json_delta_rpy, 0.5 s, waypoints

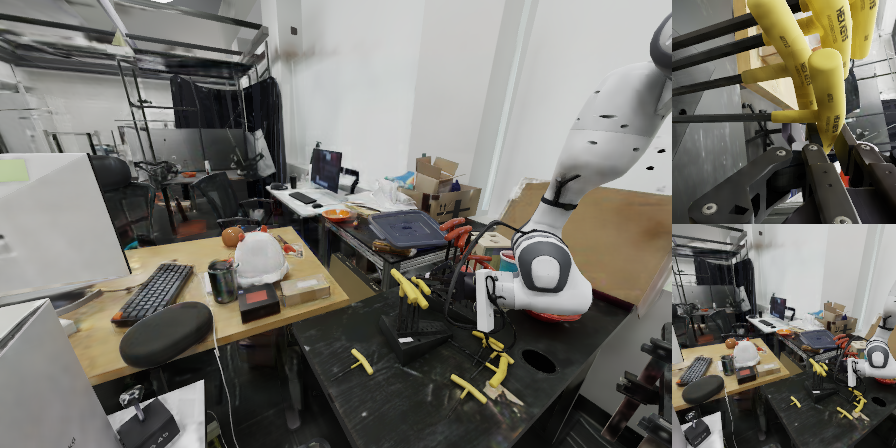R 626 -53 160, 92 31 -23, 30 -21 93, 17. Camera 329 530 569, 71 -61 -36, -65 -76 1

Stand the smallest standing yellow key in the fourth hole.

{"arm": {"position": {"x": -17.1, "y": 9.0, "z": -5.6}, "rotation": {"roll": -4.2, "pitch": -6.9, "yaw": -0.1}, "grip": 0.00}}
